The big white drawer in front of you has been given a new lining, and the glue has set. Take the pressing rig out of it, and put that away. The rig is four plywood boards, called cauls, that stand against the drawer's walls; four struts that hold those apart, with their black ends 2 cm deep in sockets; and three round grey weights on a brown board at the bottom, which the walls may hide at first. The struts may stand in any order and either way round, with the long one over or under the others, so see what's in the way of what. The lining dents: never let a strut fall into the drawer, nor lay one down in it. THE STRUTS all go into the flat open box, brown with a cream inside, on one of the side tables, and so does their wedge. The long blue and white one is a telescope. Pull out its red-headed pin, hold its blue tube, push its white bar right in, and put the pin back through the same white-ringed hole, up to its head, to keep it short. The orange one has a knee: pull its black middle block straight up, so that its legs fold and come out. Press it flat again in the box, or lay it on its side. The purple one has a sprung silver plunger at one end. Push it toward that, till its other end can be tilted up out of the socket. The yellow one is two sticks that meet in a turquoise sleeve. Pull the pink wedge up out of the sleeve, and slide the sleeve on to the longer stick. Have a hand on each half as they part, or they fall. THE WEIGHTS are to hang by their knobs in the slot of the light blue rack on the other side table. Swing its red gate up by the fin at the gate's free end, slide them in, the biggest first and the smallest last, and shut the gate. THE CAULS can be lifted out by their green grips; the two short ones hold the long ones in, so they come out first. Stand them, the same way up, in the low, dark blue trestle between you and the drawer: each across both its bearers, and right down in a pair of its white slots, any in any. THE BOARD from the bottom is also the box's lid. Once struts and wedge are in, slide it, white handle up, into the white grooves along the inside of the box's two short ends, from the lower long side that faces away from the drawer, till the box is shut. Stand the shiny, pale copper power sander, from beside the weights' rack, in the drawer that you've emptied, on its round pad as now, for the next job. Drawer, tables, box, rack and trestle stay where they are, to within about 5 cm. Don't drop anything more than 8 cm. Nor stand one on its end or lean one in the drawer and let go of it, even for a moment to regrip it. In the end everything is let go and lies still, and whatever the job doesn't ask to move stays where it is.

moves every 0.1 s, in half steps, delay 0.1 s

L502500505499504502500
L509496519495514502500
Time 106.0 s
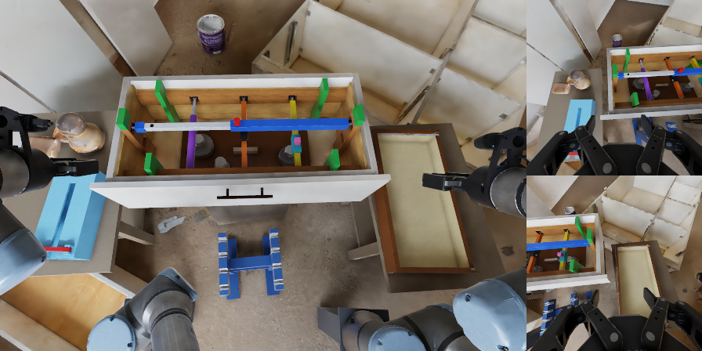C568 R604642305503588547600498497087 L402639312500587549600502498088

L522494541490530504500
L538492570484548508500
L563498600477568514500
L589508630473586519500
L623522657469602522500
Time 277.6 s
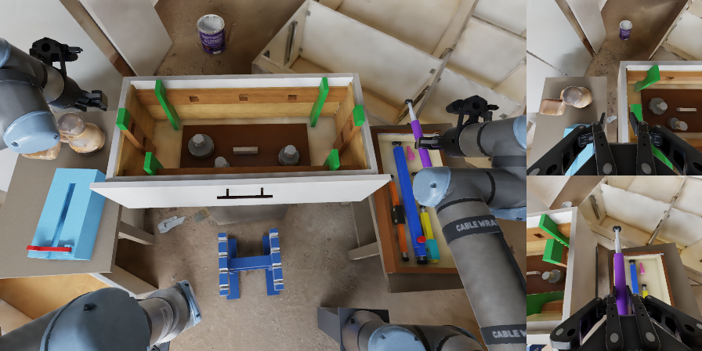C568 R620675343493591542600507501022 L389659361499594534600500504052

R627660496509502495490
R631664476509502493490
R630662458509502493490
R632666442510502491490
R626660431510502491490
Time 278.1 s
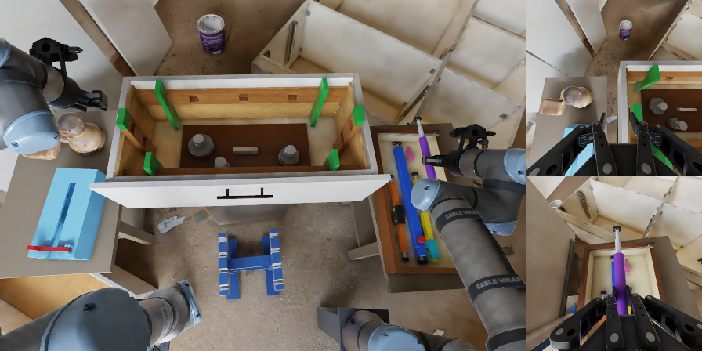C568 R640700342496588547600504500022 L389659361499594534600500504052

R607638430508502490490
R580604438507500494490
R551568456504500495490
R529540471
R516520483
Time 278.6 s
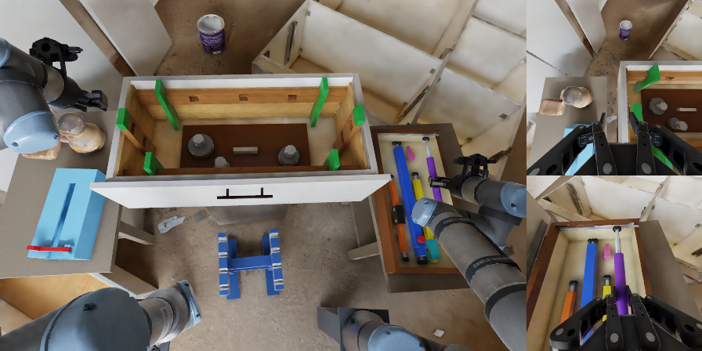C568 R655719334500586550600501499022 L389659361499594534600500504052

R508510490
R505506493
R502504496
hold
hold
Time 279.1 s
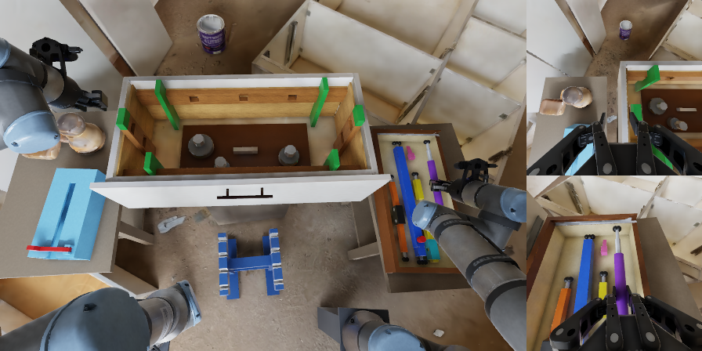C568 R657721332500586551600500499022 L389659361499594534600500504052

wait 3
R499510502
R499522502
R499534502
R499542502
R498540499
R498536499
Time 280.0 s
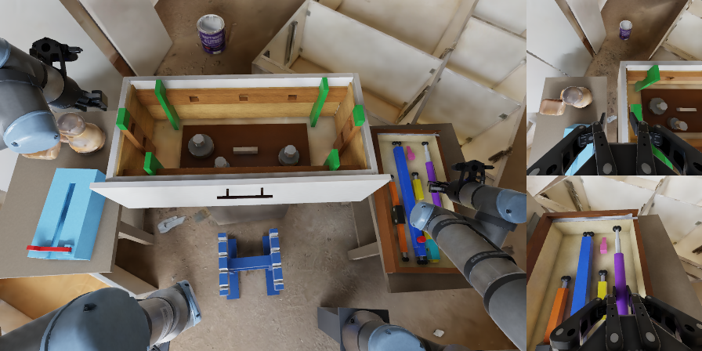C568 R656725332500586550600500499022 L389659361499594534600500504052

R498528499
R500524500
R500520500
R500514500500500500514
R500510500500500500510
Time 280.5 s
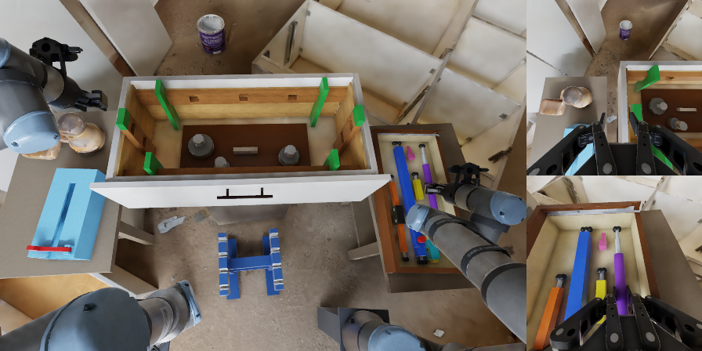C568 R656729332500586551600500499023 L389659361499594534600500504052

R500508500500500500510
R500506500500500500510
R500500500500500500506
R500500500
hold
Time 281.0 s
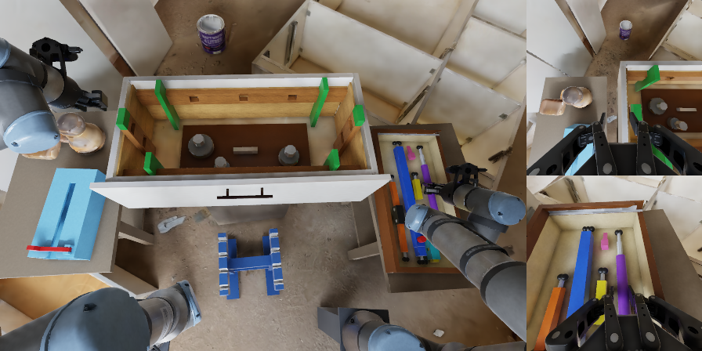C568 R655729332500586551600501500032 L389659361499594534600500504052

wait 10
R500488500
R500476500
R500464500
R500456500
R500452500500500500520
R500450500500500500520
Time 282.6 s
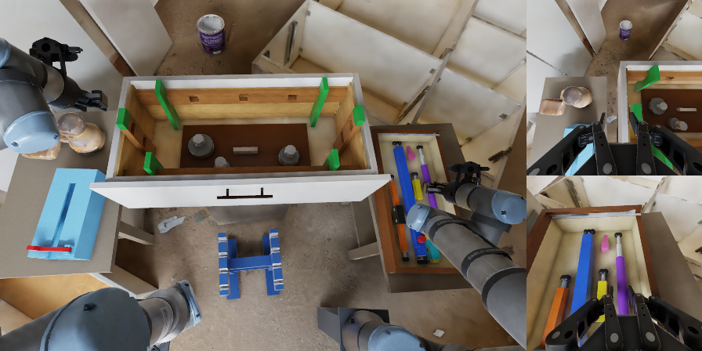C568 R655726332500586551600500500032 L389659361499594534600500504052

R502448501500500500520
R501460503500498500519
R501472503500498500505
R499484502
R500490500
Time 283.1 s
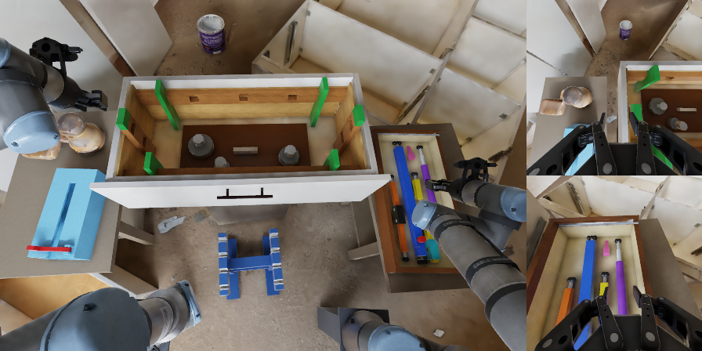C568 R655720332500586551600500500052 L389659361499594534600500504052

R500494500
hold
hold
hold
hold
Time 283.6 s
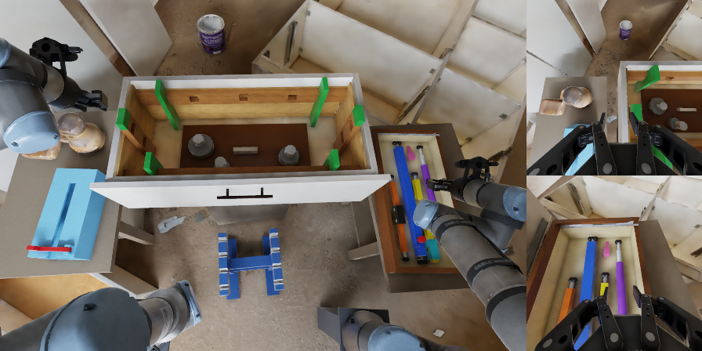C568 R655719332499586551600500501052 L389659361499594534600500504052

hold
L528510496494500500500
L578528485486500498500
L604536478481500499500
L592532482483500499500
L566524486487500499500
L538516492491500501500
L519510495
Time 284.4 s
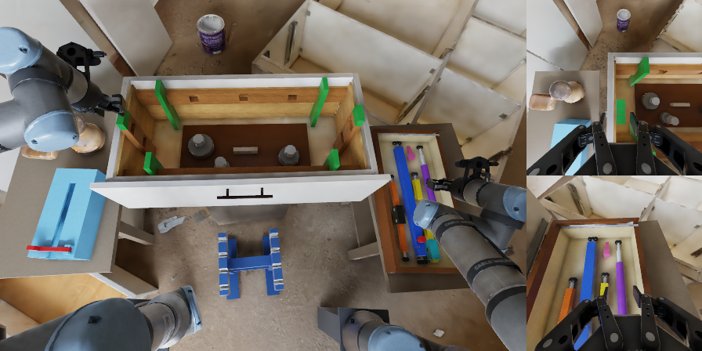C568 R655718332500586551600500501052 L400662359499596528600500504052

L508506497
hold
hold
hold
hold
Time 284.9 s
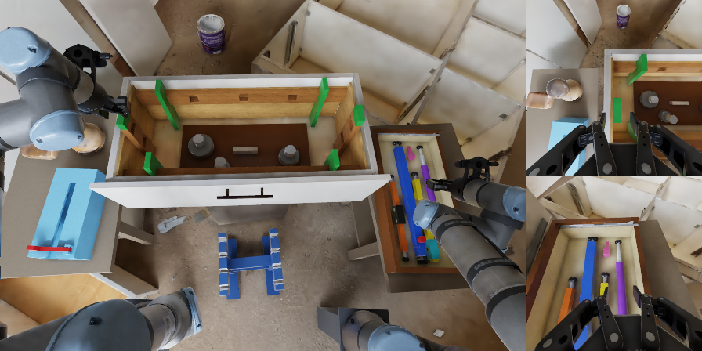C568 R655719332500586551600500500052 L402664359499597526600500504052

hold
R492494508
R470474526499500502500
R435444553497500503500
R394406579495500502500
R350368596490498502500
R310336599490498502500
R341362575491498501500
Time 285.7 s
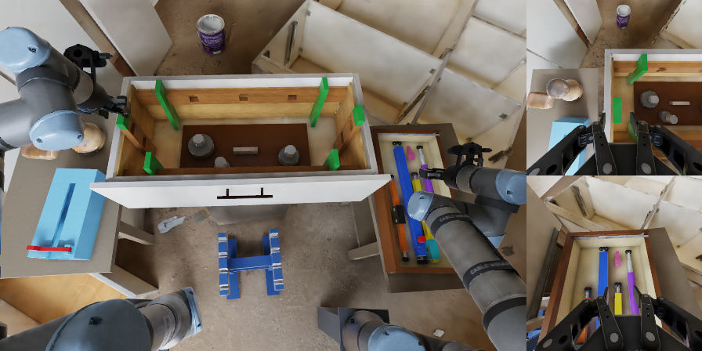C568 R647712339499587549600501500052 L402664359499597526600500504052

R323346561494498500500
R311334543494498500500
R350366529
R340356514496498498500
R347358499
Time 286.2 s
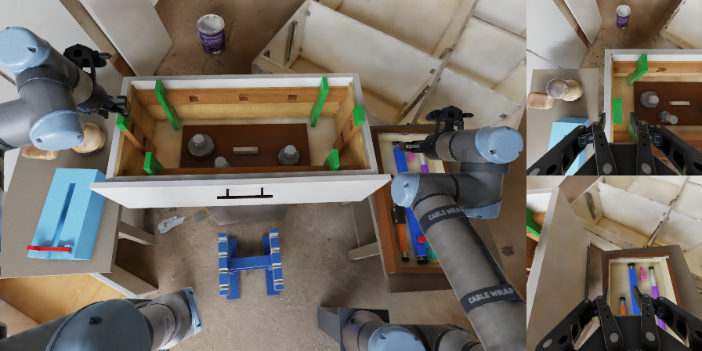C568 R618687350498590544600502501052 L402664359499597526600500504052

R357364490
R382386486498498499500
R420420489
R454450492
R476472496
